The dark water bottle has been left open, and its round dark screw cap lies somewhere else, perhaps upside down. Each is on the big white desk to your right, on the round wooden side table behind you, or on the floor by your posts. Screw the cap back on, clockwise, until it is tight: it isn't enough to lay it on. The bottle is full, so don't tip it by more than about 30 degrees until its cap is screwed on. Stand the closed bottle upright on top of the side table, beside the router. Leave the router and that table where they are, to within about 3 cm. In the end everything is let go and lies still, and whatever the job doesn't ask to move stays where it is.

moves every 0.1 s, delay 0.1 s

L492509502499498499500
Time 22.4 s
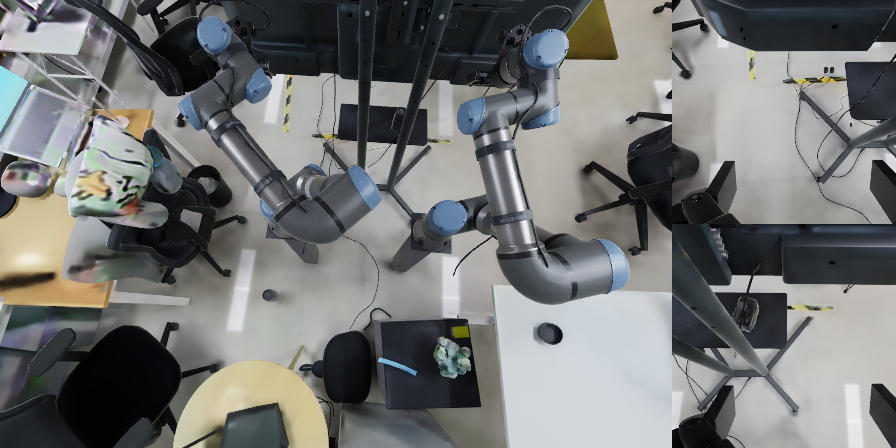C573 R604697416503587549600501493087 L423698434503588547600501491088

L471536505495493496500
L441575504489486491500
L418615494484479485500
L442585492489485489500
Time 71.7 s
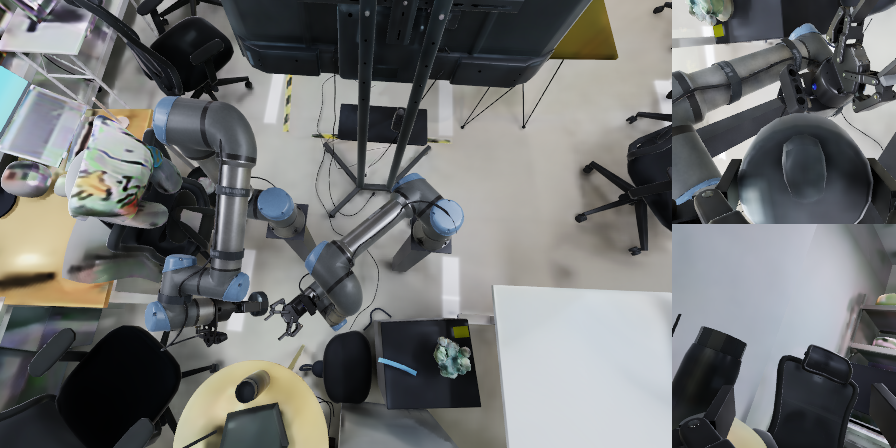C573 R420796226435462434444465575087 L424751252561578512421561504080

hold
hold
hold
hold
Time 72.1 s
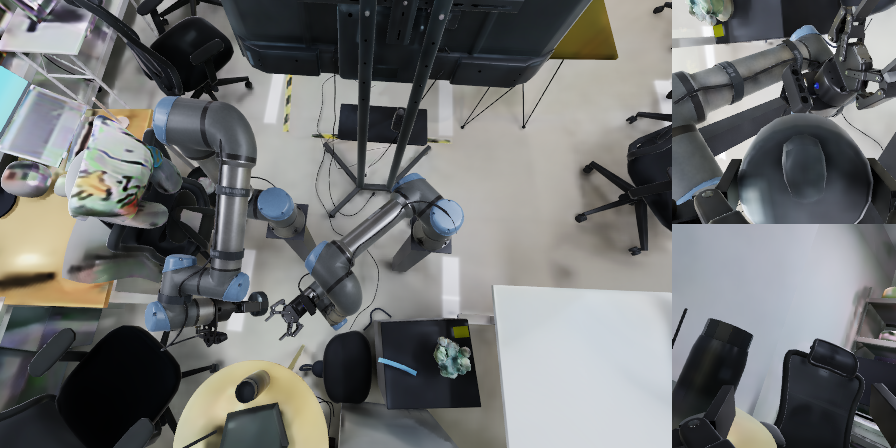C573 R420797226435462435444466576087 L424751252561578512421561504080

hold
hold
R498500496501499499500
R493504483503495495500
R487509467505489488500
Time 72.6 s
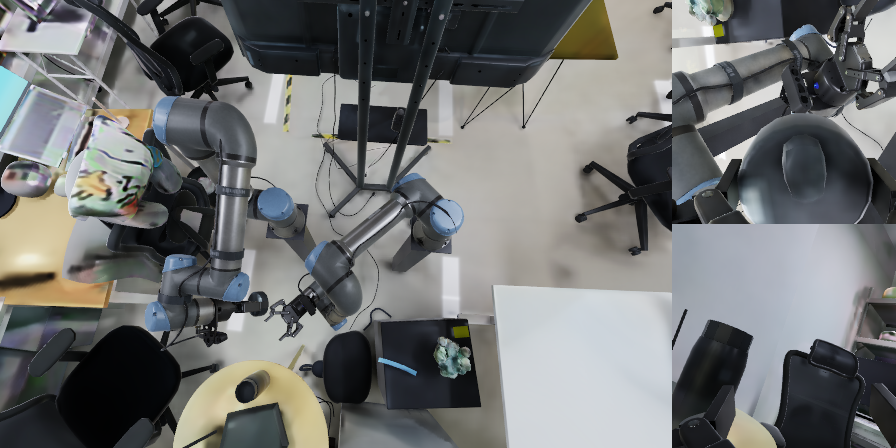C573 R419797223436466431440466573087 L424751252561578512421561504080

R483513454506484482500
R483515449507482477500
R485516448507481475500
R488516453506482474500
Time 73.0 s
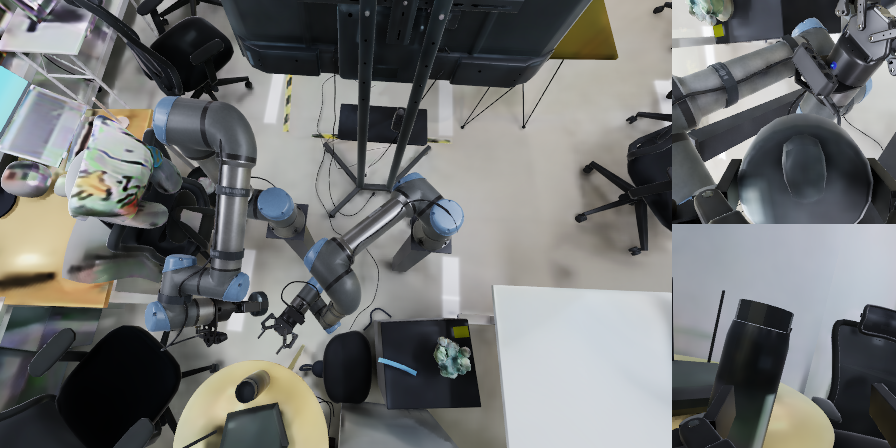C573 R414802207445486418421478557087 L424751252561578512421561504080

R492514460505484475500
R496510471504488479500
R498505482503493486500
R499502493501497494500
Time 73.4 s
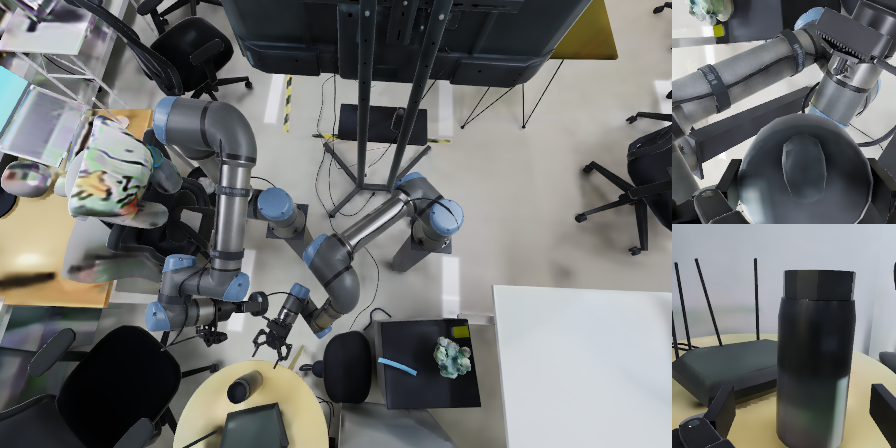C573 R412807195458504409409499542087 L424751252561578512421561504080

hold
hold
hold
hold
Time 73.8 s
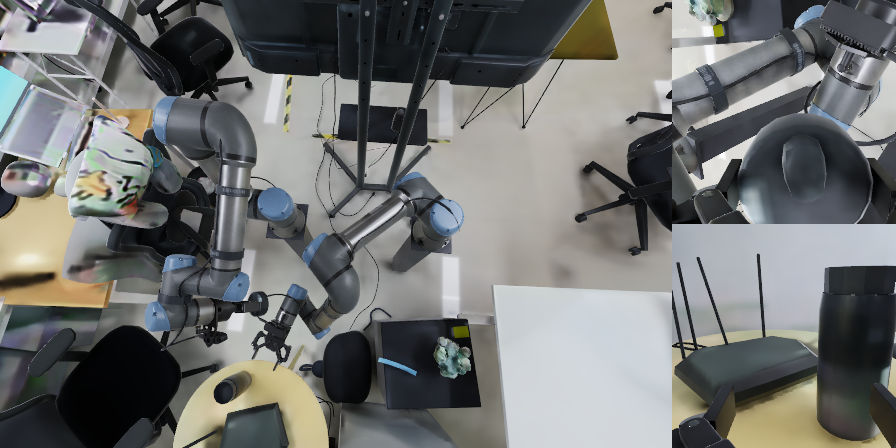C573 R412806195458505409409500542087 L424751252561578512421561504080

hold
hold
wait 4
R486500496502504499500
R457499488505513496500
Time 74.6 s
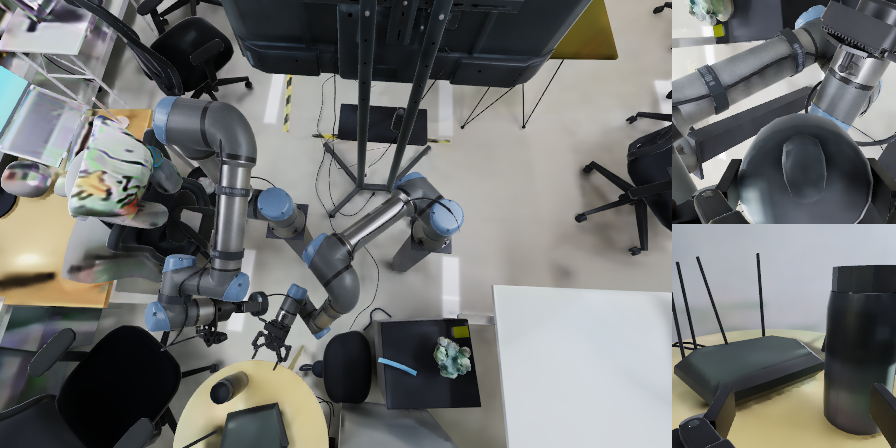C573 R412807195458505410409500542087 L424751252561578512421561504080

R432499482508521495500
R438495484507520496500
R467496492504511498500
R492498498502503499500
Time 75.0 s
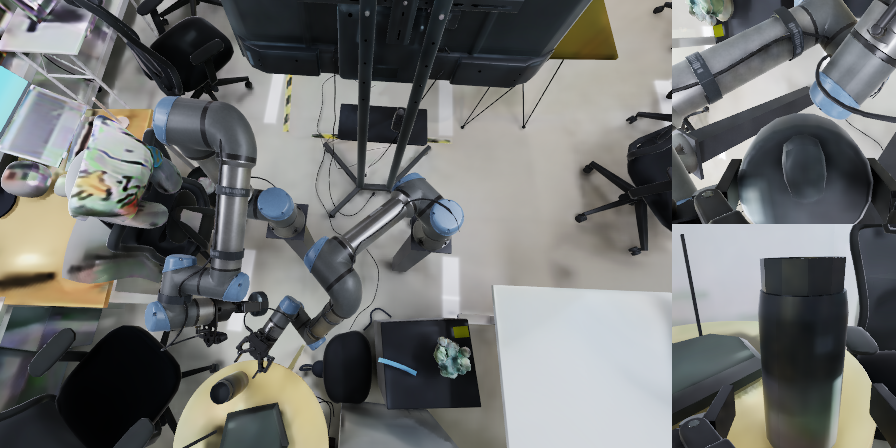C573 R392807190439515422421500561087 L424751252561578512421561504080

R500496499
R500497499
R500497499
R500498499
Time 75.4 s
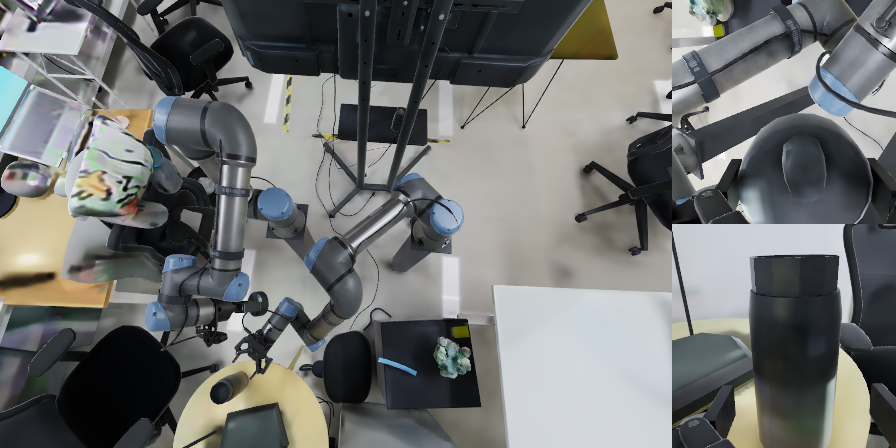C573 R392807190440516422421500561087 L424751252561578512421561504080

R500498500
hold
hold
R497500495
R495501491
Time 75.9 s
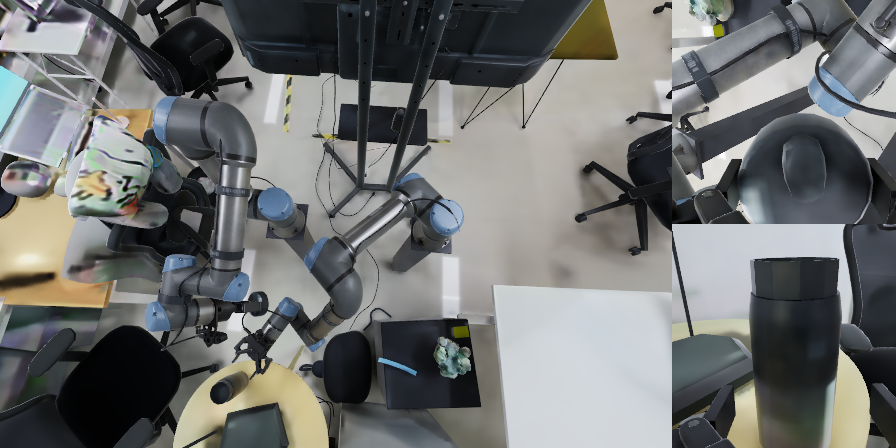C573 R392806190440516422421500561087 L424751252561578512421561504080

R492503487
R492507487
R494505491
R494505492
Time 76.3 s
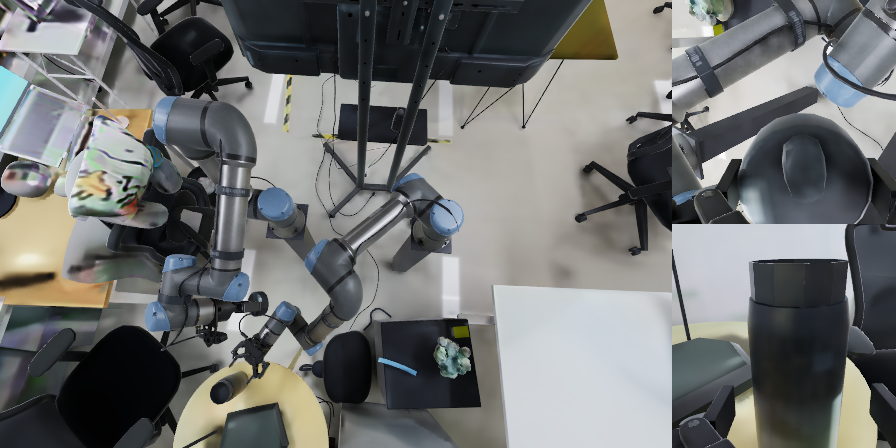C573 R389806185440515422421500561087 L424751252561578512421561504080

R494505492
R494505492
R495505492
R494505492
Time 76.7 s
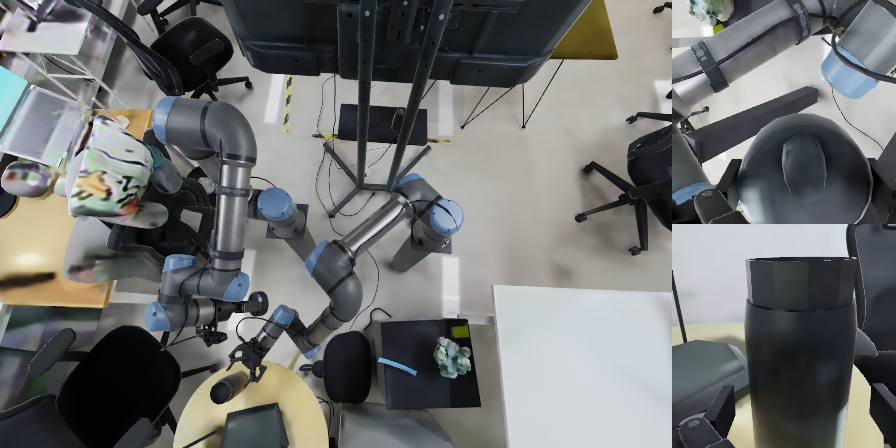C573 R387807183440515422421500561087 L424751252561578512421561504080

R494505492
R495505493
R495505493
R494504492
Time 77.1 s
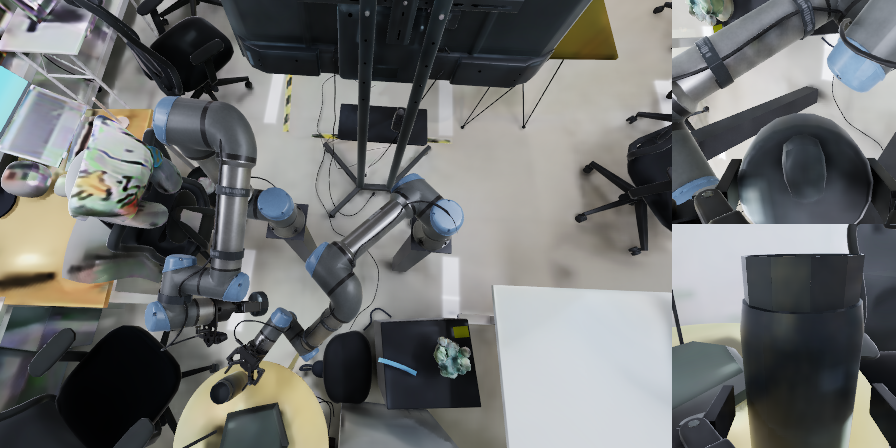C573 R384807179440515422421500561087 L424751252561578512421561504080

R496504494
R497504495
R497505496
R496505496
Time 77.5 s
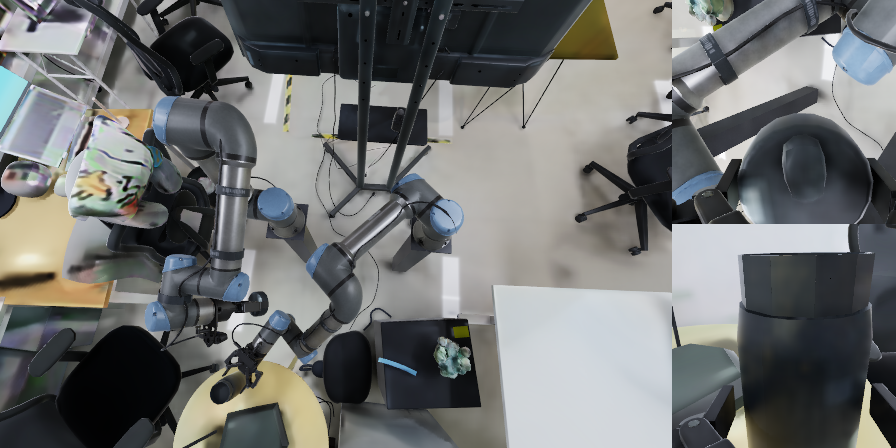C573 R383808177440515422421500561087 L424751252561578512421561504080

R497505496
R497504496
R498504497
R498504497
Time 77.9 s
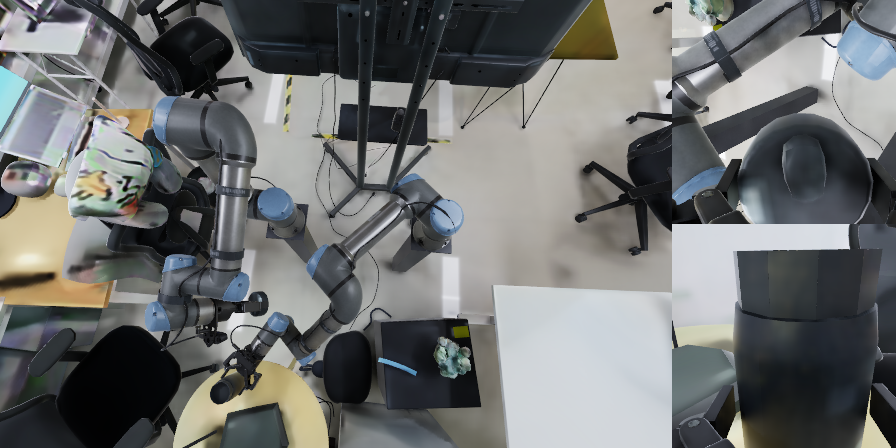C573 R381808176440515422421500561087 L424751252561578512421561504080

R498504498
R498504497
R498504498
R499504498
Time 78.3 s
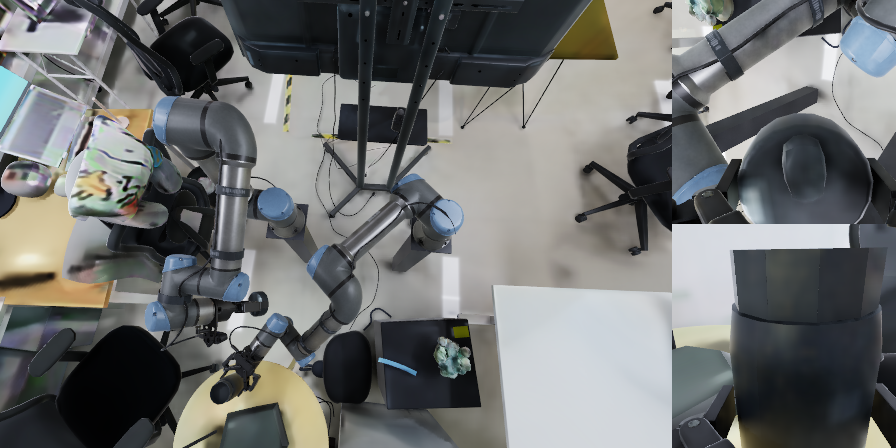C573 R381808175440515422421500561087 L424751252561578512421561504080

R499504498
R499504498
R498504498
R499503499
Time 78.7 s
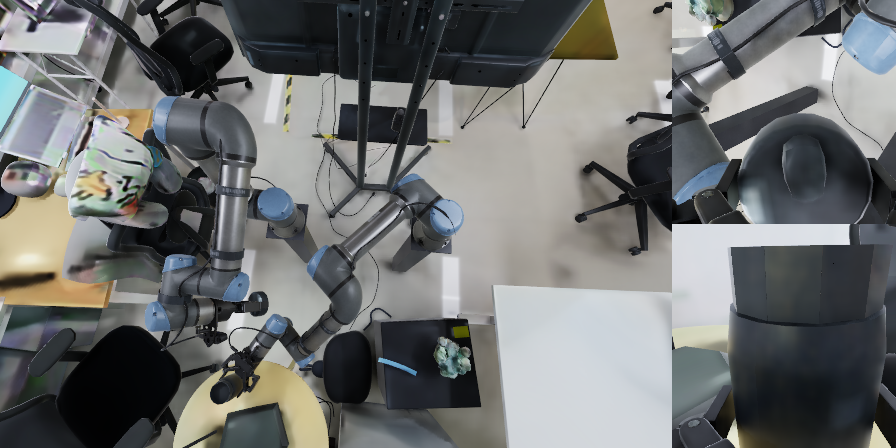C573 R380809174440515422421500561087 L424751252561578512421561504080

R499503499
R500504499
R499504498
R499504498
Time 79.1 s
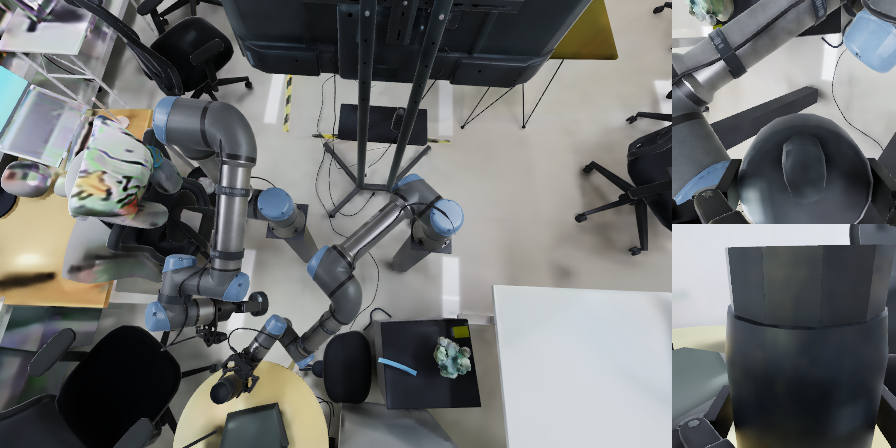C573 R380809174440515422421500561087 L424751252561578512421561504080

R498503498
R499504499
R500504499
R501504500
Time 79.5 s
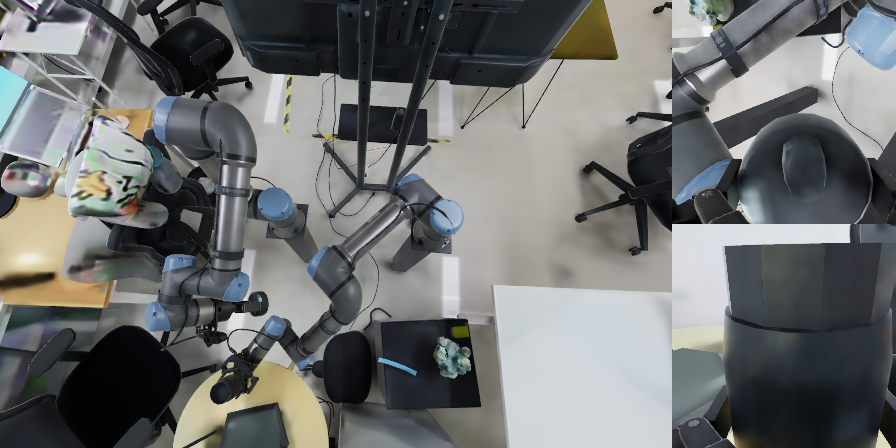C573 R379809173440515422421500561087 L424751252561578512421561504080

R501503500500500500467
R500503501500500500467
R500502501500500500469
R500502500500500500472
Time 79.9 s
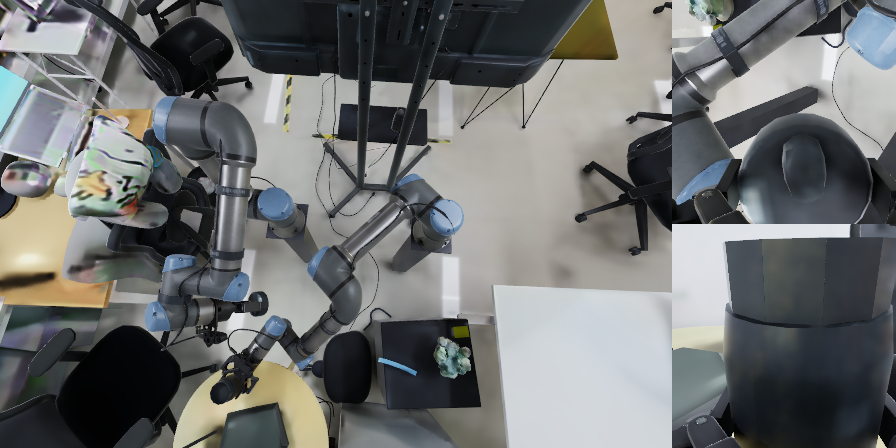C573 R379809173440515422421500561082 L424751252561578512421561504080

R500502500500500500472
R500502500500500500473
R500502500
R500502501
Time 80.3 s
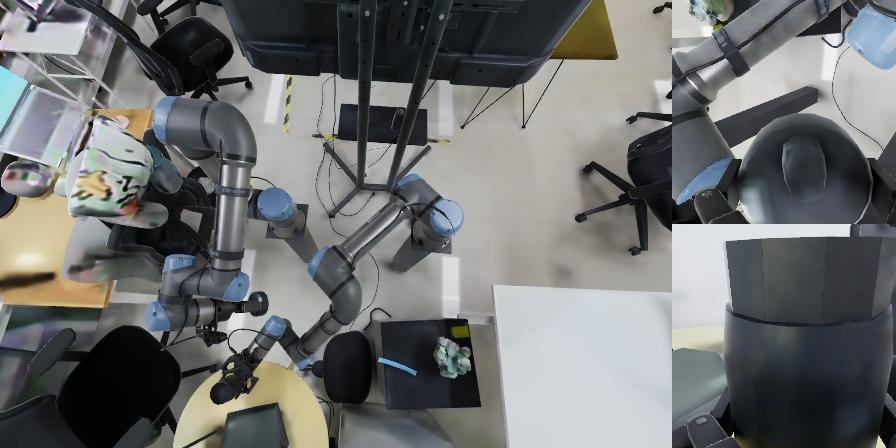C573 R379809173440515422421500561082 L424751252561578512421561504080

R500502501
R500502501
R500502500
R500502500
R500502500
R500502501
R500502501
R500502501
R500502500
R500502500
R500502500
R500502500
R500502501
R500502501
R500502500
R500502500 L496503494499499502490
R500502500 L483511476497497508490
R500502500 L465523449495494515490
R500502500 L447534423492491522490
R500502501 L435542406491490527490
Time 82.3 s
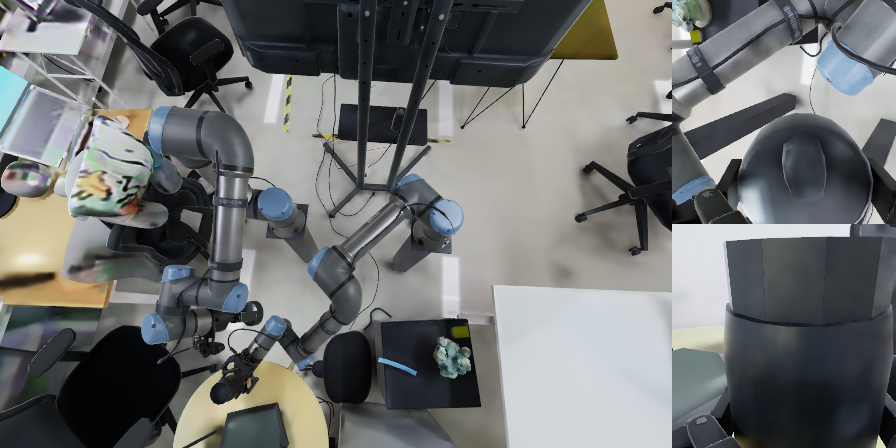C573 R379809173440515422421500561082 L411759232543589510410544494080

R500502501 L429546396490490530490
R500502500 L430547396491491530490
R500502500 L436544405492493527490
R500502500 L449535424494495521490
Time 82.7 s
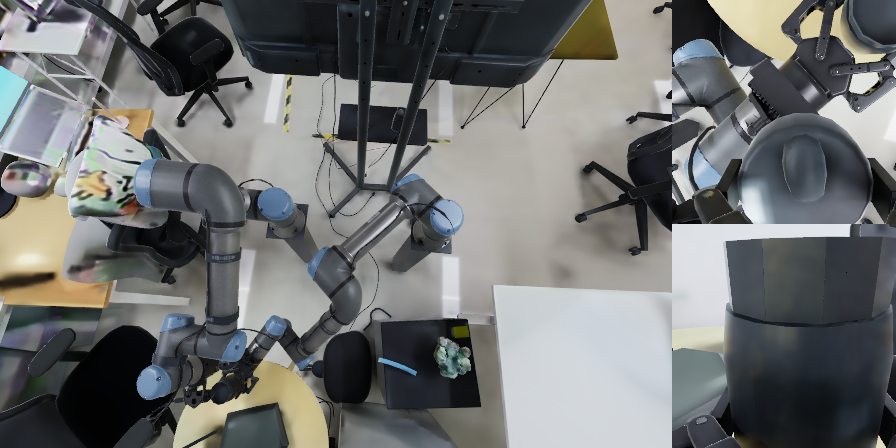C573 R379809173440515422421500561082 L389774200512599503402512482080

R500502500 L467523451496497514490
R500502500 L486510478498498506490
R500502500 L497503495
R500502501
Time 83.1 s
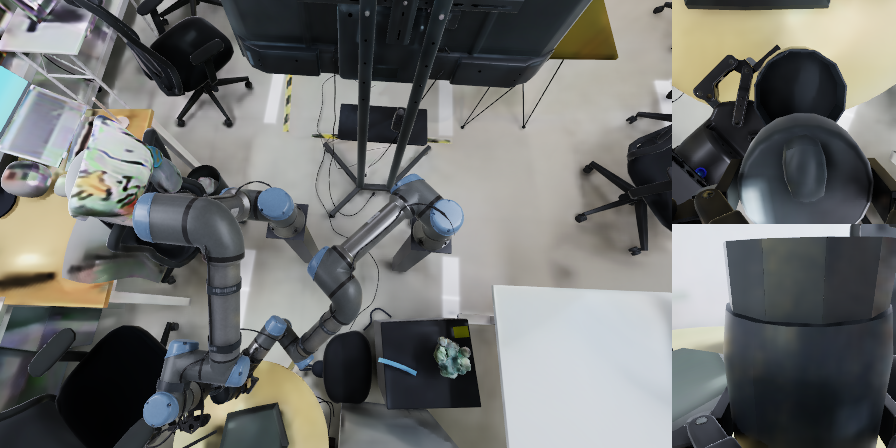C573 R379809173440515422421500561082 L381780188500600500402500479080

R500502501
R500502500
R500502500
R500502500
R500502500
R500502500
R500502500
R500502500
R500502501
R500502501
R500502500
R500502500 L500502495
R500502500 L501504491
R500502500 L502505486
R500502500 L504506486
R500502500 L504506485
